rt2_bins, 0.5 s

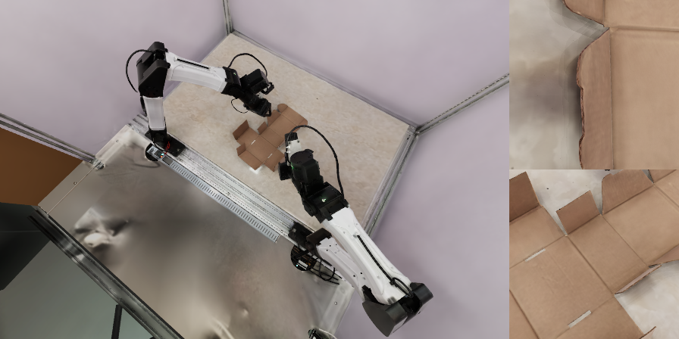R 180 -127 208, 53 59 -61, 74 -67 0, 0. L 359 79 81, 36 -37 -86, -11 -93 35, 57. Camera -81 -171 819, 24 17 -96, 57 -82 0

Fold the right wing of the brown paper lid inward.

0 128 128 128 128 128 128 255 135 124 127 126 125 128 102
